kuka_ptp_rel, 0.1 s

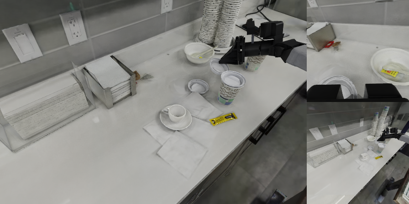R joints -14 146 142 -22 -44 -10, 657 -53 97, 80 51 -32, 49 -86 -16, 7. Camera 303 622 592, 52 -43 -74, -62 -78 2

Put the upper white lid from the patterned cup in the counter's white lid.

PTP_REL {A1 0.14, A2 0.51, A3 -0.05, A4 0.47, A5 -0.68, A6 -0.25}
GRIP(1.4)
